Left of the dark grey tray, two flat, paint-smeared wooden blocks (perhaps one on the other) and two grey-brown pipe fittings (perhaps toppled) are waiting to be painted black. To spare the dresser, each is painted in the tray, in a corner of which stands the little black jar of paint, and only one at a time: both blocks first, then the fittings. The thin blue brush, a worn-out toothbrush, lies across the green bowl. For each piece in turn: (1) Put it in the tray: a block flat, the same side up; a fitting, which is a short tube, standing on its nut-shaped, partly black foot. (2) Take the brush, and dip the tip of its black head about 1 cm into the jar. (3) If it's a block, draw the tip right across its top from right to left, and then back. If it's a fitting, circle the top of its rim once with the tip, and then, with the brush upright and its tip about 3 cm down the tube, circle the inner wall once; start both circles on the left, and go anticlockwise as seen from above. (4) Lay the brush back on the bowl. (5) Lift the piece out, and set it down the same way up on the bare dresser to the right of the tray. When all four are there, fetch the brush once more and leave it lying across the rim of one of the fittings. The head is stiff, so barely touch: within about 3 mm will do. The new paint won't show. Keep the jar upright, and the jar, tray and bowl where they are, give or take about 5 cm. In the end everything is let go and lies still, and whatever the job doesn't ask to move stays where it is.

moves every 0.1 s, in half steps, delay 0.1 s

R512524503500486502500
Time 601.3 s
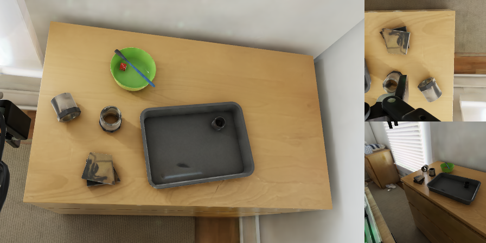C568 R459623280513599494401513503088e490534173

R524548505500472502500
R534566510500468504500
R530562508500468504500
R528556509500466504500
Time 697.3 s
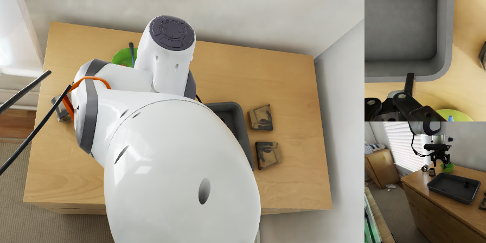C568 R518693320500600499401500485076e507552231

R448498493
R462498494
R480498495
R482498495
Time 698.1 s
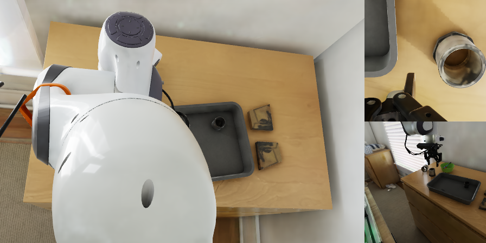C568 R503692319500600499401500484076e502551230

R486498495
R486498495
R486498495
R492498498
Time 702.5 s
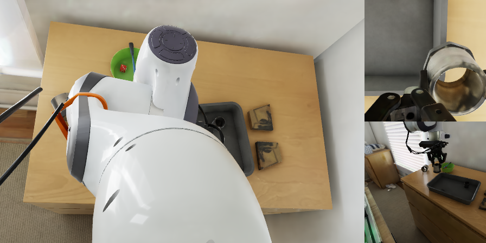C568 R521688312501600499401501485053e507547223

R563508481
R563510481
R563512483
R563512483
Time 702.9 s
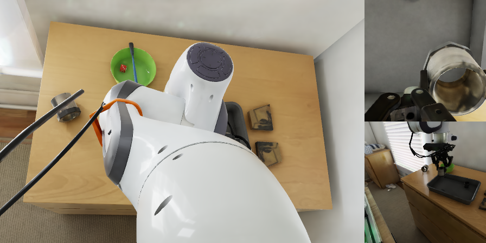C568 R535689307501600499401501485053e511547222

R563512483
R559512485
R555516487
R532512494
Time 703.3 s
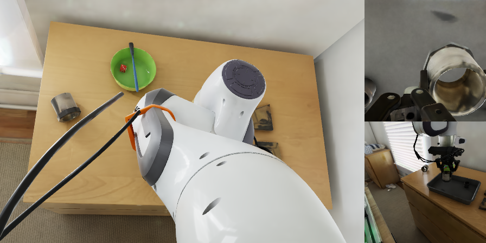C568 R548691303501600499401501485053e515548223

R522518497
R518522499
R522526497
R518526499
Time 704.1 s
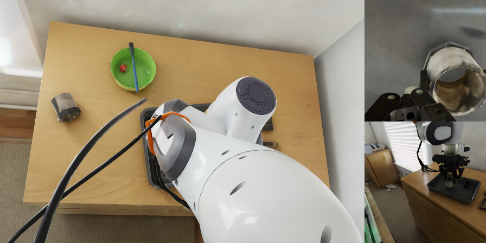C568 R555699301501600499401500485053e519552226

R504516502
R504512502
R504508502
R502506502
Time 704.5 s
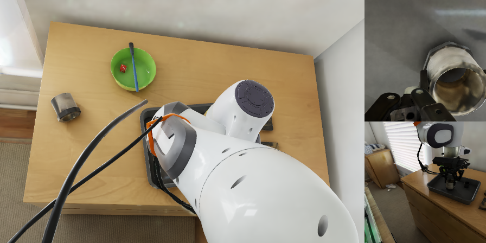C568 R555702301501600499401500485053e520554228

R500506504502500500518
R500504504502500500518
R500502502500500500518
R498500502500500500512
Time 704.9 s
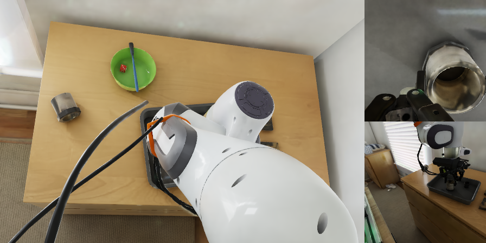C568 R556702301501600500401501485063e521554228

R500500502
hold
hold
hold
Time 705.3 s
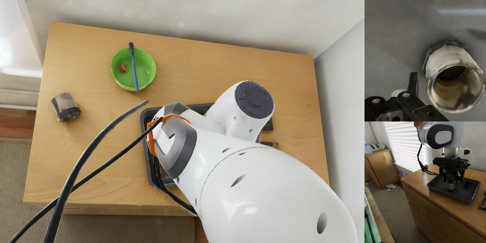C568 R556702301501600500401501485071e520554228

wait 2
R496478504502500502500
R492454510504500502500
R477446519510500503482
R469458522514500503482
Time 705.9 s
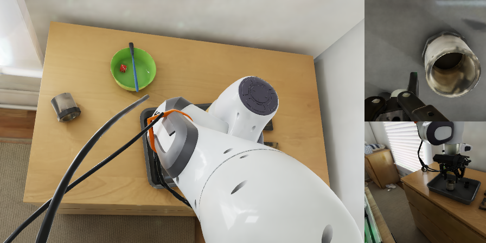C568 R555698303500600502401500485071e520552226

R456484534522500503485
R454492542524500503495
R450492545526498505500
R450490547526498505500
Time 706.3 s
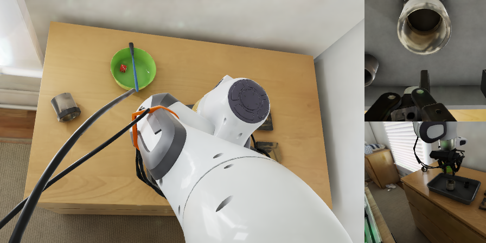C568 R546692312498598517401501485053e518549223

R451492550528500505500
R450496547528500505500
R447494549528500505500
R454492548526500505500
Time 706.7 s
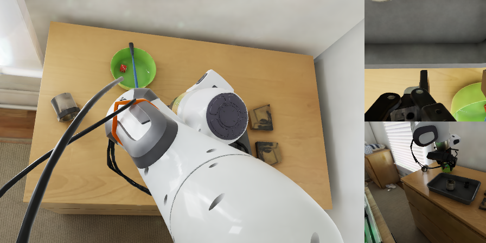C568 R535690322495593536401500485053e521551224

R449492549526500503500
R449492549528500503500
R471496529516500503500
R477496525514500503500
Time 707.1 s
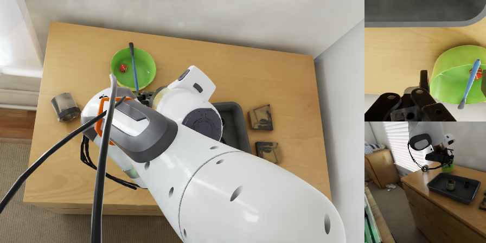C568 R526689332493585552401500485053e529557226

R475490529516498503500
R462490536518500505500
R483500517510500503500
R489494515508500500500
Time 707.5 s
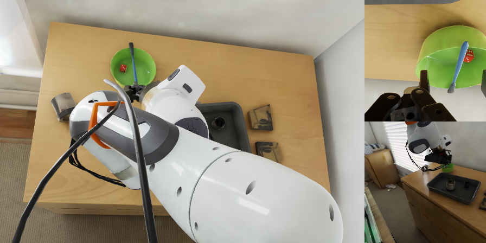C568 R521689337491580560401500485053e535562228

R483490517510500501500
R481496517510500503500
R487498513508500502500
R491494514506500502500
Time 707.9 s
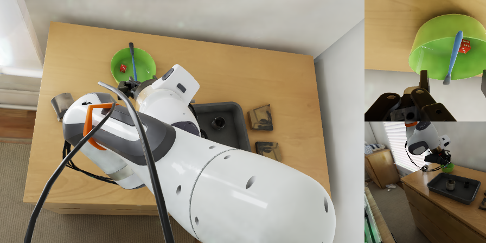C568 R518688340491577564401501485053e537565230

R487492511506500502500
R487494513506500502500
R489496513508500500500
R493496510
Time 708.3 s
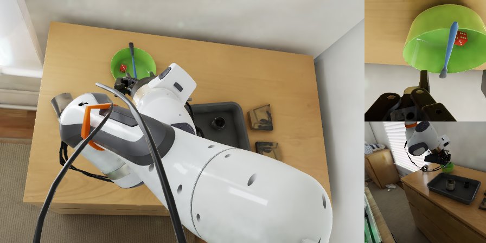C568 R516687342490574567401500485053e539568231

R496498504
R498496502
R500496502
R500496500
R500496500
R498496500
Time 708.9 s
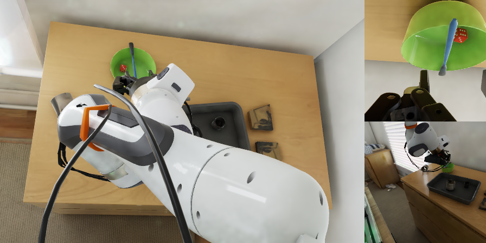C568 R515687343490573568401500485053e539569232

hold
hold
hold
hold
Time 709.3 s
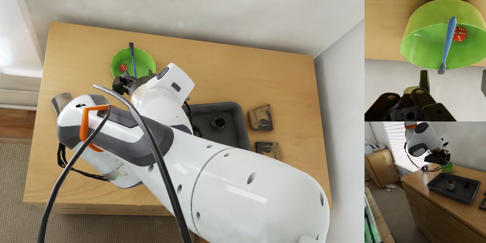C568 R515687343490572568401500485053e539569232

hold
R499520512498498500466
R497538522498498500466
R499536524500500500469
R499530518502500500479
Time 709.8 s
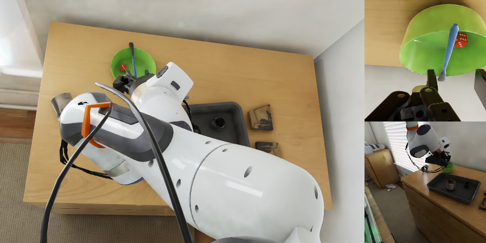C568 R515690344489573567401500484041e539571233

R499524512502500500488
R501526514
R499522512
R500516508
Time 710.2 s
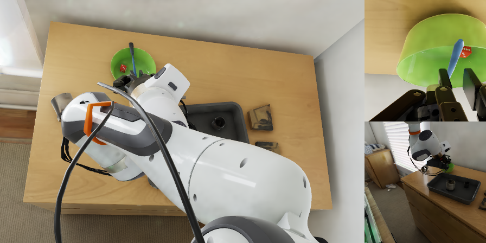C568 R514696347489573568401499484019e541577237

R500514506
R502518506
R500518508
R500516506
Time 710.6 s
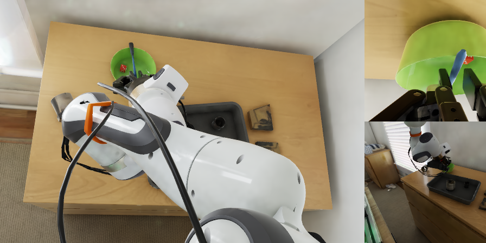C568 R514699348489573568401499484019e541579238

R500512506
R502508504500500498481
R502504502500500498481e490498505
R500502502500500500483
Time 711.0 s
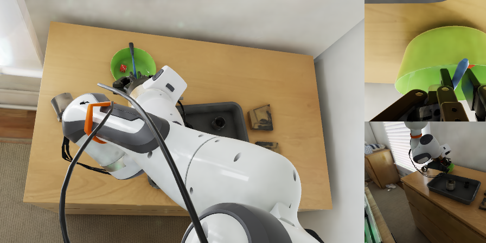C568 R514701348489573568401500484012e541581239

R500500502500500500492
R500502500500500500493
R500502500500500500493
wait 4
R504476498498500500493
R506452496496500498493
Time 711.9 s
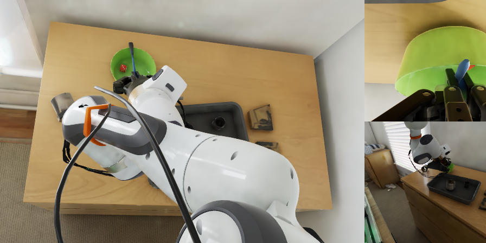C568 R514701348489573568401500484007e540581240

R514438491488500497493
R519446485482500499493
R531460480476500497493
R539468476474500497493
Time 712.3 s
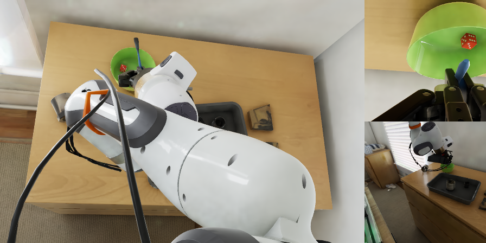C568 R518690347490579561401500484007e532567235

R545472472468500494493
R549476472464500494493
R555476473462502494493
R553478473462502492493
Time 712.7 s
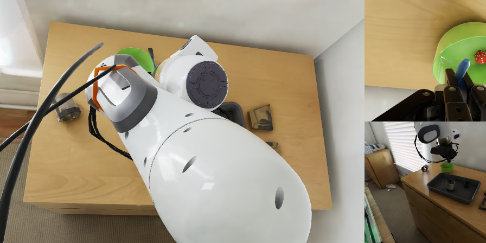C568 R527685341492591541401499483007e518555230

R560480469462502492493
R558478471462502492493
R556474471462500494493
R558474471462500492493
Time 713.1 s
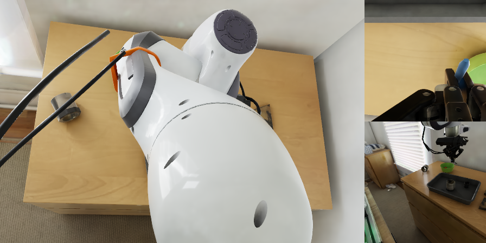C568 R538680334497599516401499484007e512553230

R557476473464502492493
R557476473464502492493
R551478475466500494493
R545480480470500494493
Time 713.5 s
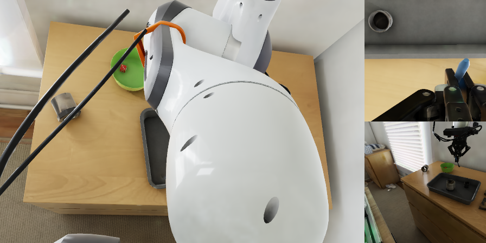C568 R550676328501599490401499484007e513556233

R535484486476502495493
R520490493486502495493
R518490493490500497493
R519490489490500497493
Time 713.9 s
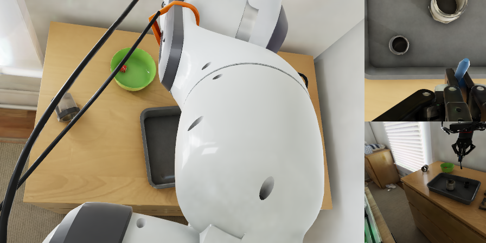C568 R555673325503597476401499484007e515561238

R523488489488500497493
R518490495490500495493
R516492495490502495493
R514492493492502498493
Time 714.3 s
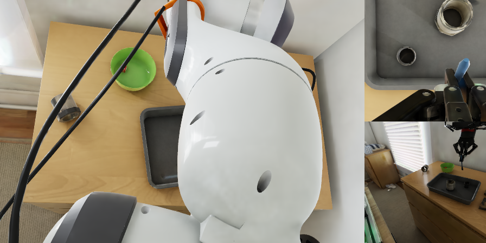C568 R558672323504595469401499484007e516563239

R516490493492500498493
R514492495492500498493
R508496496
R504498500
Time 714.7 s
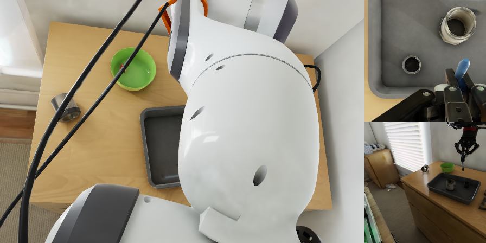C568 R560671322505593464401499484007e516565241

R504496498
R504496500
R504496500
hold
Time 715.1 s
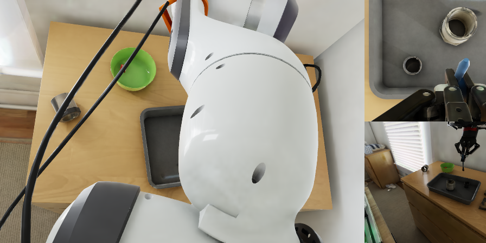C568 R561671322505593464401499484007e516566242

hold
hold
R525504487484500497493
R549510476468500494493
R565518479460500494493
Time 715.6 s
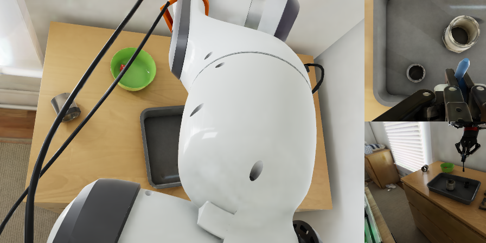C568 R564671319507590457401500485007e517569243

R563518483462500494493
R536520492478500497493
R512530503
R498536504
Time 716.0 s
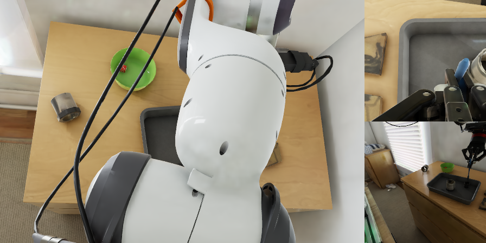C568 R574676316510579439401501484007e521589253

R498538500
R498532502
R500522502
R500476502
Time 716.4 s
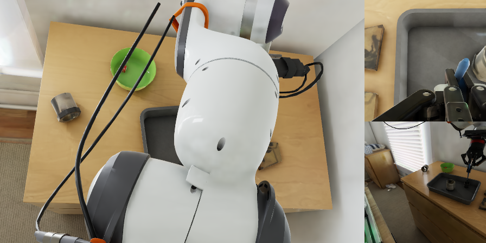C568 R574682316510579439401501484007e522591253

R500444502
R484436491
R473456483496500502493
R454486468490500499493
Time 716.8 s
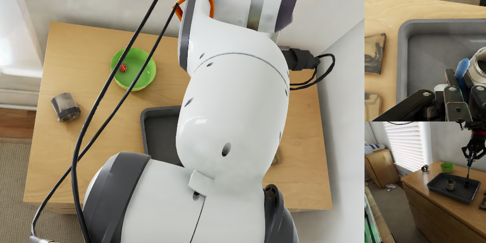C568 R572672315509579439401500485007e520586252

R446496463488500497493
R440496457490500497493
R448492461492500500493
R469496474494500500493
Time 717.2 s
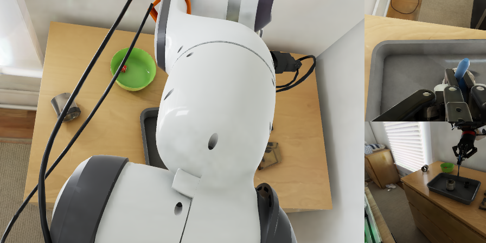C568 R561670308510574433401500485007e515578250

R477502481494500500493
R473504481
R471500480496500500493
R477496485496498498493
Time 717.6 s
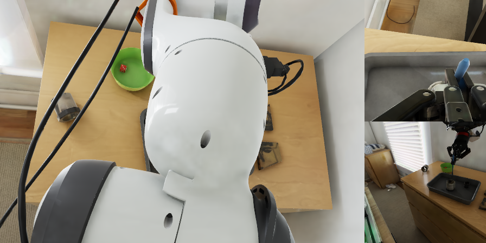C568 R555670303510571430401500485007e513574248

R488500491
R490510493
R494512496
R492516494
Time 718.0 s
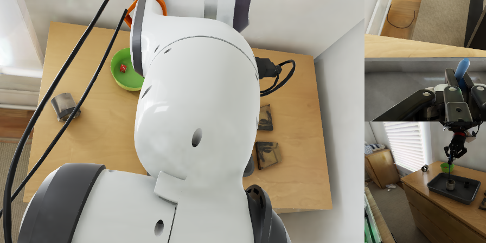C568 R552669302512569429401501484007e511573248

R490514495500502502493
R490514495
R492512498498500500493
R496510498
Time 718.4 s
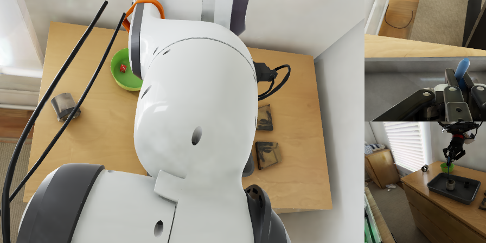C568 R551672300511569428401500485007e511573248

R498506500
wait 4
R500504502
R500508502
R500510500
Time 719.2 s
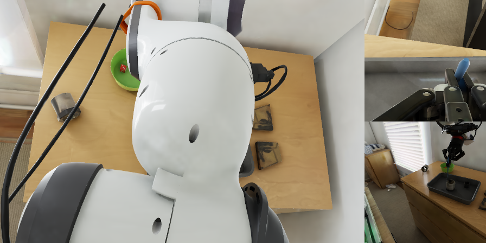C568 R550673300512568428401500484007e511573248

R500512500
R500510502
R498510502
R498512502
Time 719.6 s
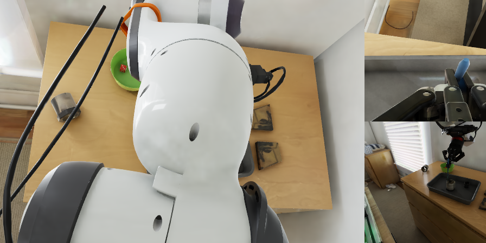C568 R550674300512568428401500484007e511573248

R500500500
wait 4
R498500500
R498498502
R498498494
R501498486
R509498478
R515500477
R521500479
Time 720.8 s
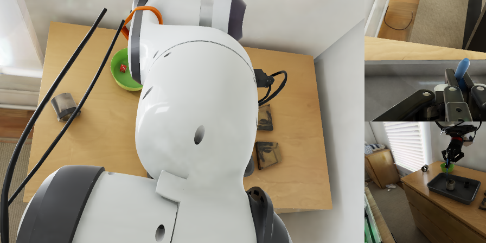C568 R551674297511568428401500485007e511571247

R525500483
R526500493
R528500497
R528500507
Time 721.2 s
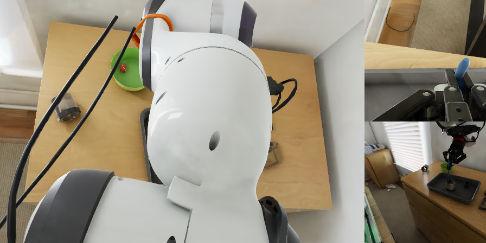C568 R556674295511568428401500485007e513570246

R527500513
R523500519
R519498523
R511498527
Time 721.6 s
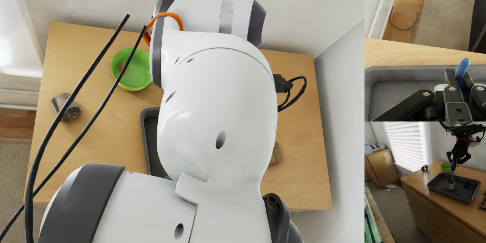C568 R561674297511569428401500484007e515574247

R505498528
R497498528
R491498528
R483498523
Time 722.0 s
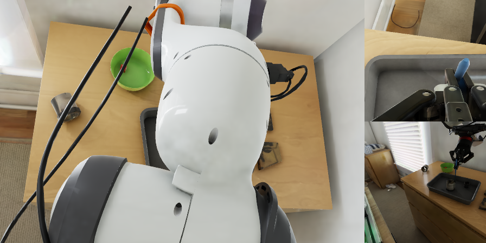C568 R561674302512569428401500484007e515579250

R479500519
R473500511
R472498507
R472498499
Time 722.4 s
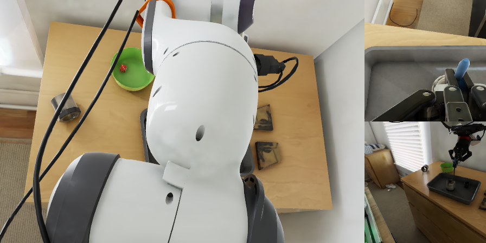C568 R557674306512568428401500484007e514582252

R472498491
R477500483
R481500479
R487500475
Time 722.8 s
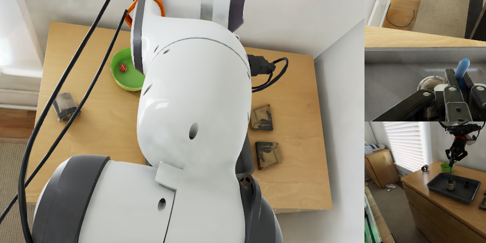C568 R552674304512568428401500484007e512578251

R491500472
R497500478
R499502484
R512498499
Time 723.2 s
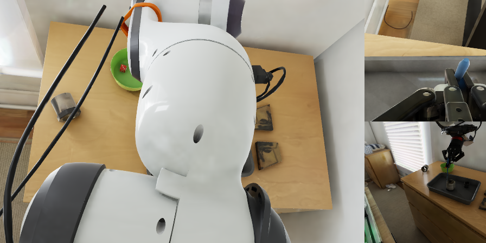C568 R550674300511568428401500484007e511573248

R524496507
R524500509
R514508503
R502526500
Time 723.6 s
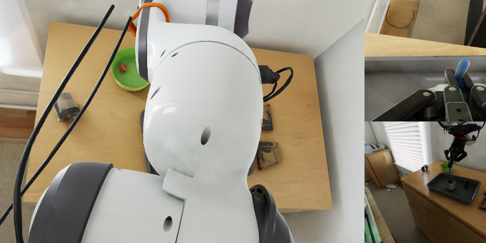C568 R553674300511569428401500485007e513574248

R500536502
R498540502
R496534500
R496514502
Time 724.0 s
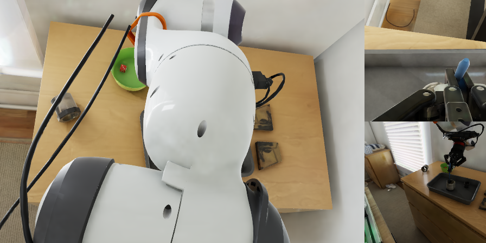C568 R553681300512568428401500484007e513577250

R496502502
R498498496
R499498490
R505500484
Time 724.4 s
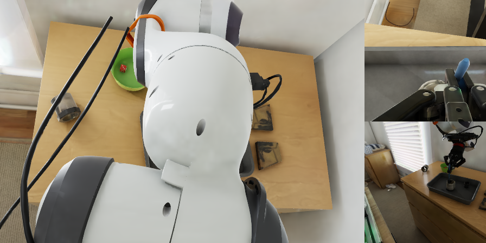C568 R553682300512568428401500484007e513578250

R509500484
R515500485
R519500487
R522498495
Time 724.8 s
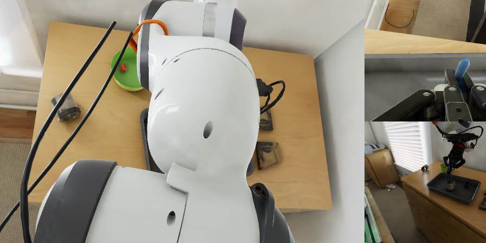C568 R555682297511568428401500485007e514576249

R522498503
R517500513
R513500517
R509500518
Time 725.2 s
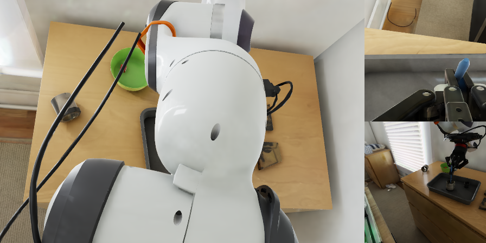C568 R558682298511569428401500484007e515577249

R507498518
R501498518
R497500518
R491500518
